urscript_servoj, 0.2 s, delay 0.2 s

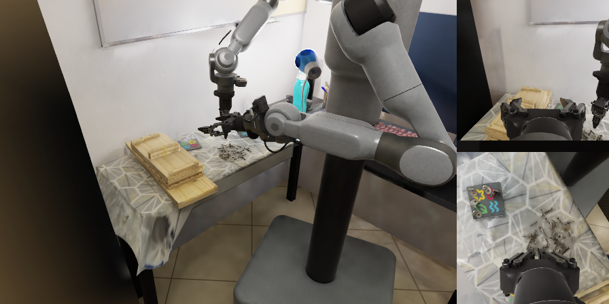R joints 33 80 -105 81 -33 41 -31, 454 -9 55, 0 0 -100, -58 82 0, 10. L joints 98 -74 -33 -129 -12 18 2, 410 200 211, 94 -18 -29, -17 -98 3, 89. Camera -87 1044 682, 39 -77 -51, -89 -45 0
servoj([0.5834, 1.4030, -1.8343, 1.4131, -0.5773, 0.7074, -0.5410]) # right
rq_move(226) # right
servoj([1.7177, -1.2941, -0.5767, -2.2451, -0.2115, 0.3120, 0.0401]) # left
rq_move(0) # left

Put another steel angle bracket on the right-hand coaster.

servoj([0.5727, 1.4028, -1.8368, 1.4091, -0.5892, 0.7031, -0.5353]) # right
rq_move(229) # right
